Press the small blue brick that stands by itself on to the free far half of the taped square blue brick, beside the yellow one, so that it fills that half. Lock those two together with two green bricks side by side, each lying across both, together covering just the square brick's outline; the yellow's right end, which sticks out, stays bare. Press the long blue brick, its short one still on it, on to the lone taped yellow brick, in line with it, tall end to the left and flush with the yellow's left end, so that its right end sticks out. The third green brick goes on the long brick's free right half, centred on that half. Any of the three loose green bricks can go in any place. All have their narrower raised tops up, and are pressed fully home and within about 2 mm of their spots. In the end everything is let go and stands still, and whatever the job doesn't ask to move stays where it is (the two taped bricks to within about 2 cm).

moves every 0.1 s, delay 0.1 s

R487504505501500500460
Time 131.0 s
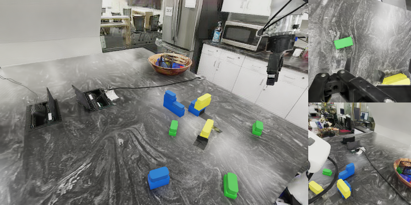C535 R612564372508594467430482431088e684494305

R475509511502500500460
R463513516503501501460
R455514518504501501469
R452514519504502501478
R452512520505502501487
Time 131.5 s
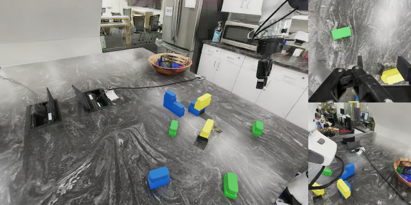C535 R604568375507595471430483430053e680493308

R452511521505503501500
R452510521505503501500
R451510521505503501500
R451510521505503501500
R451510521505503501500
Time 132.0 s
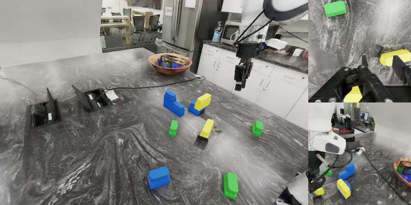C535 R589574382505597477430488430045e671490315

R451511521505503501500
R450511521505502501500
R450511521505502502500
R450511521505502502500
R450511522505503502500
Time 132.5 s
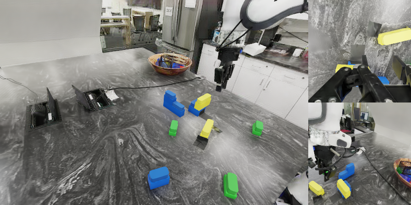C535 R573579389504599484429492430045e660490321

R451511522505503501500
R450512522505503501500
R450512522505502501500
R451512522505502501500
R451513523506502501500
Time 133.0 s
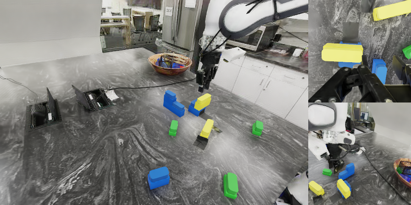C535 R557584395502599490428495431045e648491328

R452513524506502501500
R464509519505502500500
R468510518505502500500
R472511517505502500500
R474511516506502500500
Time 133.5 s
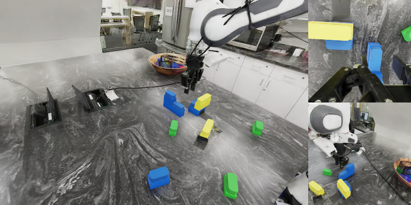C535 R543590400500600495427497432045e638494334

R479508513505501500500
R483508511504501500500
R487508509
R489508509
R490508508
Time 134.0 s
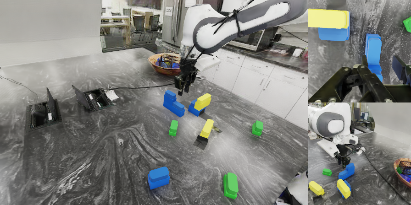C535 R539594403500600498427498432045e633496336

R491507507
R491507507
R490507507
R491506506
R492503506
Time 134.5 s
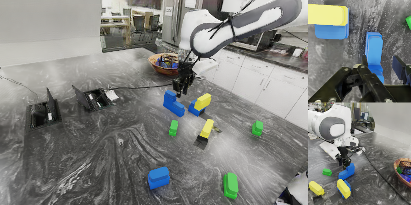C535 R538597404500600498426499432045e631497337

R493501505
R494498505
R494497505
R494497504
R495498504
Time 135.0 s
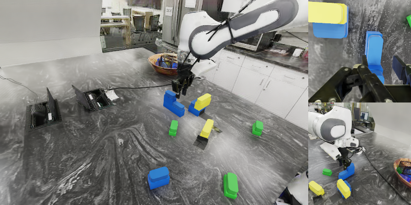C535 R537598404500600498426499432045e630497337

R495499504
R497500503
R498500502
hold
hold
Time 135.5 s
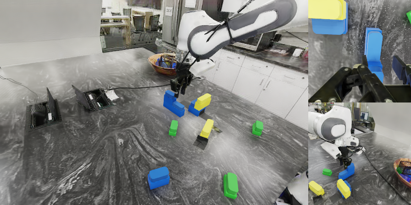C535 R536598405500600500426500433045e630498338

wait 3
R501507500
R501514500
R501518500
R502520499
R503517498
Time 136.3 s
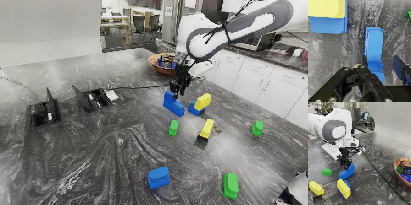C535 R535601405500600500426500433045e628498338

R503514498
R504511497
R504510497
R504509497
R504509497
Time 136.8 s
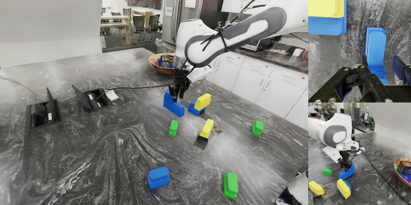C535 R535605406501600500426500433045e627499339

R503510497
R503510497
R503511497
R504511497
R504510497
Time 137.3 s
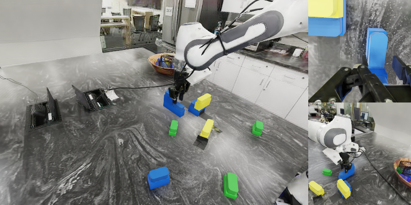C535 R535608406501600500426501433045e626500340

R504510497
R503510497
R503510497
R503510497
R503510497
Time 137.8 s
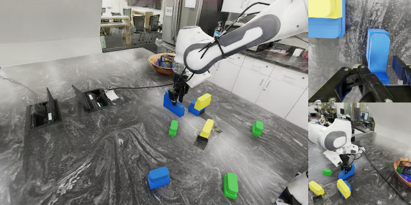C535 R535611406501600500426501433045e625500340

R504510497
R504510497
R504510496
R504510496
R503510497
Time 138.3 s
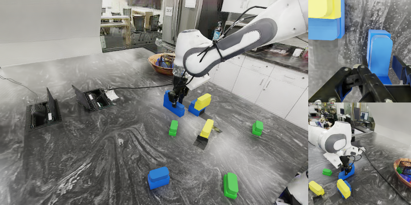C535 R535614406501600500426501433045e624501341

R503510497
R503510497
R503510497
R504510496
R504510496
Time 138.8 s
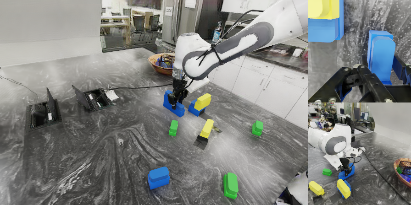C535 R535617406501600500426501433045e623502342

R504510496
R503510496
R503510497
R503510497
R503510497
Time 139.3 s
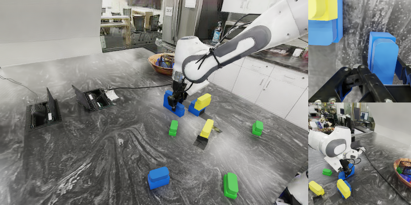C535 R535620406501600500426501433045e622502342

R503510496
R503507496
R504505496
R504503496499500501460
R504502496499500501460
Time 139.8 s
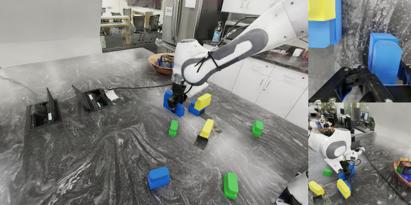C535 R535622406501600500426501433043e621503343

R504501496499500501460
R504501496499500501468
R504501496499500501469
R504501496499500501469
R504501496
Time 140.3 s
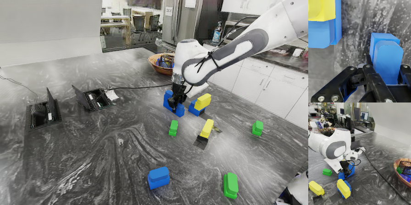C535 R535622406501600501426501433032e621503343

R504501496
R503501497
R502501498
R502501498
R501501499
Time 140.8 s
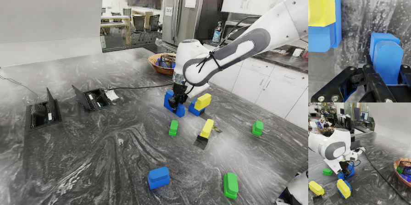C535 R535622405500600500426500433032e622503342

R501501499
hold
hold
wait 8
R501487499
R501473499
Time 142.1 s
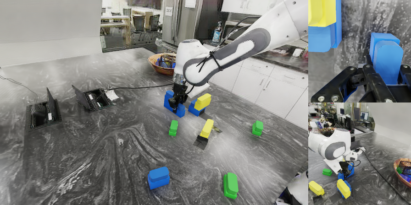C535 R536622405500600500426500432032e623502342

R500464500500492500490
R496455504501485501490
R494451506502479502490
R494451508502477502490
R494453508503476502490
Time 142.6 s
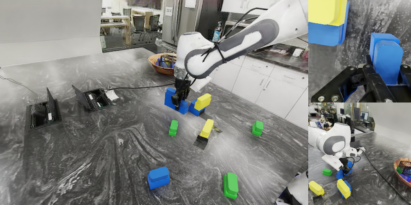C535 R537614403502600497437499422032e626500340

R494454509503475502490
R495454509503475502490
R495454509503474502490
R499456506503474502490
R503458503504475502490
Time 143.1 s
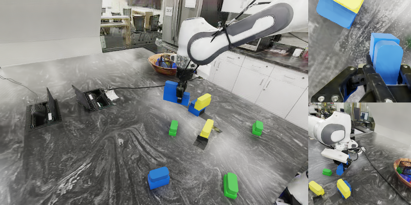C535 R537601402501600497468497405032e630497338

R509464497504475502490
R514468493504475502490
R519475489504475501490
R523480487504475501490
R524484486504475502490
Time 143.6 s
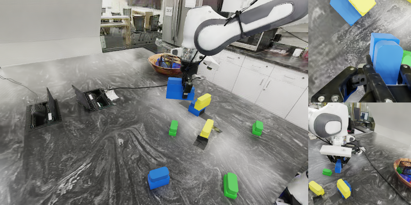C535 R541594397501600496500496400032e636495334

R525486486504474502490
R526487486504474502490
R525488486505475503490
R524490486505475503490
R523491486505475504490
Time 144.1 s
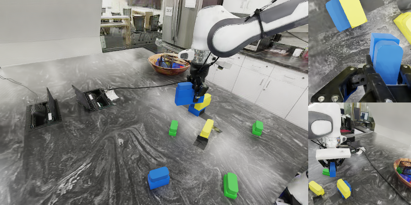C535 R550594389503600495530495405032e644492329

R521492487505474504490
R520492487505474505490
R519493487505474505490
R518495487506475505490
R517497488505475505490
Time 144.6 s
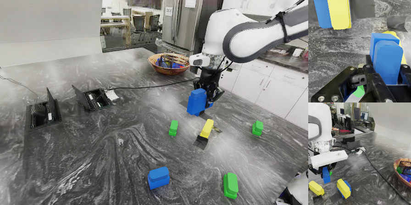C535 R560595380504600495562494421032e653490322

R516500489505475505490
R514503492505475506490
R511505495505477506490
R507503499505482506490
R503503503505488505490
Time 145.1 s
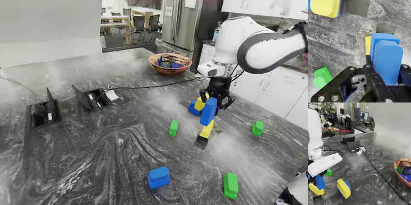C535 R568601373504600495582494443032e659489318

R498501506505493505490
R496501508505495505490
R494500509505497505490
R494499509505498504490
R493499509505498504490
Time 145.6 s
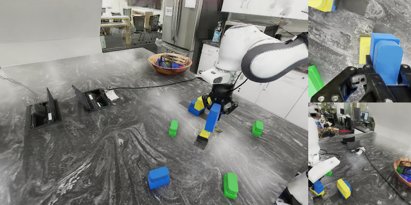C535 R570605372503600496586495449032e661489318

R493499510505498504490
R492497510505498505490
R491495511504499504490
R490493512504499504490
R489491512504500504490
